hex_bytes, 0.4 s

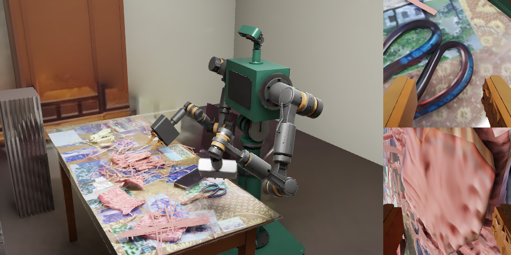R -204 765 1838, -66 59 -46, 48 81 35, 37. L 111 732 1424, 11 70 71, 99 0 -16, 27. Camera 832, 0 34 94, 100 0 0

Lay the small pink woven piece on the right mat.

80D7A47878008008007E5800800800800800800A0B
